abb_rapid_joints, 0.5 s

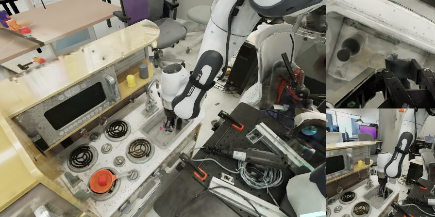R joints -15 55 10 -113 -30 164 -6, 534 -5 35, -5 1 -100, -44 90 3, 33. Camera 204 388 755, 46 -47 -75, -71 -70 0
MoveAbsJ [-14.6,55.4,9.7,-113.3,-30.1,163.8,-5.6], vmax, fine, tool0;
g_MoveTo 33.1;

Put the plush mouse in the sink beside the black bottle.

MoveAbsJ [-10.3,66.7,6.2,-102.8,-30.0,167.7,-2.4], vmax, fine, tool0;
g_MoveTo 0.0;
